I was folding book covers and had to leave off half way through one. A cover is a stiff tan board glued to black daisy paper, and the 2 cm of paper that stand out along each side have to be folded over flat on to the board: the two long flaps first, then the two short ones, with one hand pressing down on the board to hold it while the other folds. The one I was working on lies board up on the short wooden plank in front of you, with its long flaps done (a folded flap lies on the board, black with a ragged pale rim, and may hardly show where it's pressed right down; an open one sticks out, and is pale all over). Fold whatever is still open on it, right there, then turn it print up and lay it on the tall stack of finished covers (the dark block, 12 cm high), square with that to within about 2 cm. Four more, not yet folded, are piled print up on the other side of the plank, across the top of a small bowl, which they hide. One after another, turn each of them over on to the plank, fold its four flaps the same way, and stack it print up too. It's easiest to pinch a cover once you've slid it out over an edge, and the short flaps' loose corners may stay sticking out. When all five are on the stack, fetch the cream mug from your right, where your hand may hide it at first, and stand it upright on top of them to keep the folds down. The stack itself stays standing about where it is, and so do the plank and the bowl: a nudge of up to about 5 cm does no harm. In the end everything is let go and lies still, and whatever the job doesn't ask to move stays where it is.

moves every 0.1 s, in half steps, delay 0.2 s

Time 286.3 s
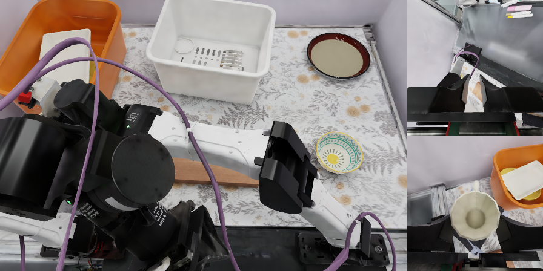C561 R421637327411536528530500595080 L507601258566559453425556465026

R494506500
R494506500
R494506500
R494506500
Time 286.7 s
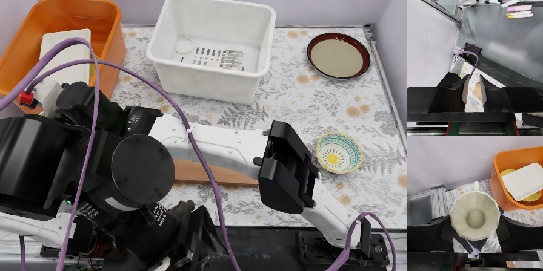C561 R421637327410535528530500595080 L507601258566559453425556465026

R496506499
R496506502
R496506502
R497506500
R497506500
R497506500
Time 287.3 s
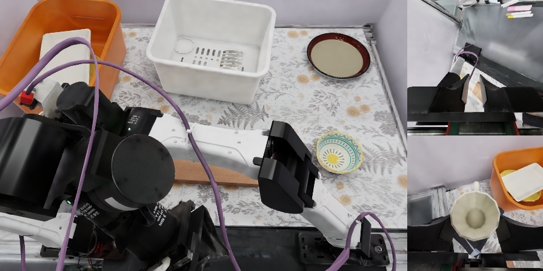C561 R421637327410534528530500595080 L507601258566559453425556465026

R497506500
R499506501
R499506501
R499506501
R500506503
R501496501500500500514
R504488498500500503513
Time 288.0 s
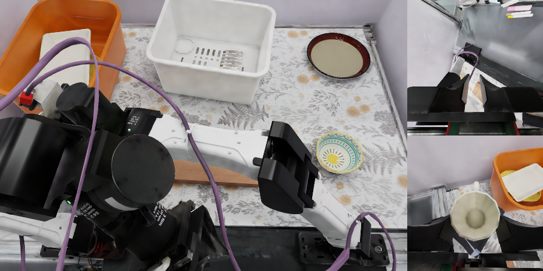C561 R420637326410534528530500595080 L507601258566559453425556465026

R504486498500500503512
R507494498
R524488492498500496500
R538474488499500499500
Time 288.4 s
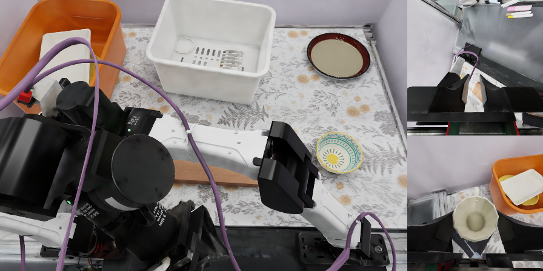C561 R419633327408528528530500595091 L507601258566559453425556465026

R556474483
R567474479
R582490474497500492500
R592514472495500488500
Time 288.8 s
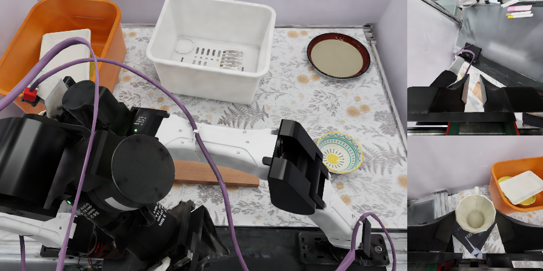C561 R424629325408526529530500595091 L507601258566559453425556465026

R602528470493500481500
R607530470493500478500
R598516472493500481500
R591508474495500485500
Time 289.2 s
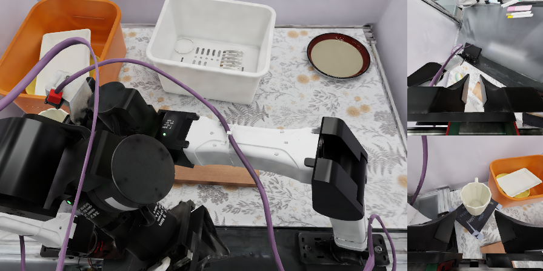C561 R437627321408527529530500595091 L507601258566559453425556465026

R563516484495500485500
R541534491495500482500
R521550497493500481500
R515562498493502478500
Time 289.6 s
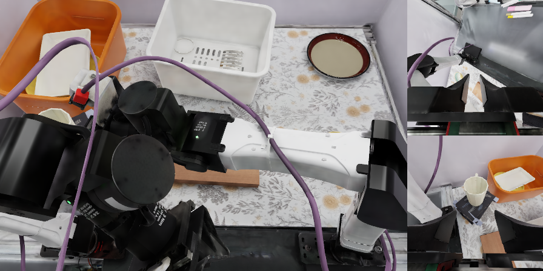C561 R447619318407524529530500596091 L507601258566559453425556465026

R515562498493502478500
R515562498493502478500
R515560498492500479500
R513554498493500481500
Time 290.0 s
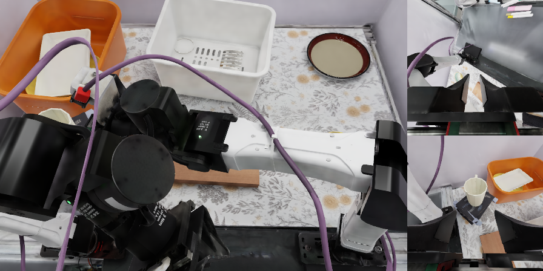C561 R447620318408525529530500595091 L507601258566559453425556465026

R510542498493500483500
R506530500497500489500
R501520499497500495500
R497510500
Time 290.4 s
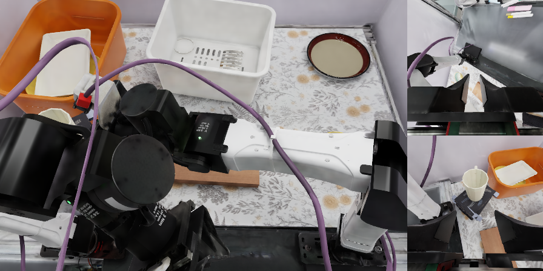C561 R449626317410533529530500595091 L507601258566559453425556465026

R496506502
R497504500
hold
R497496500
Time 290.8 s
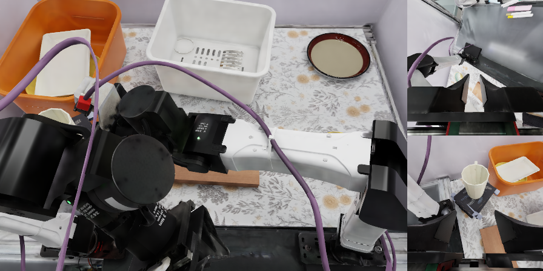C561 R449627317411534529530500595091 L507601258566559453425556465026

R497494500
R497494500
R499494501
R499494501
R497494500
R499494499
R499494499
R499496499
R499496499
hold
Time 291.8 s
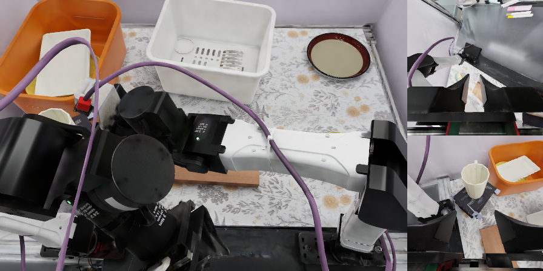C561 R449627317411534529530500595091 L507601258566559453425556465026

hold
hold
hold
hold
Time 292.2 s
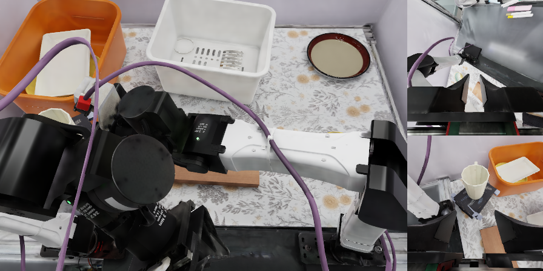C561 R449627317410534529530500595091 L507601258566559453425556465026

hold
hold
hold
hold
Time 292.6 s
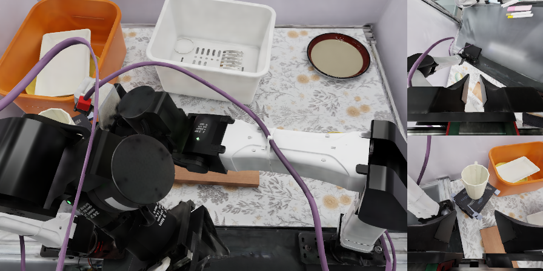C561 R449627317410534529530500595091 L507601258566559453425556465026

done
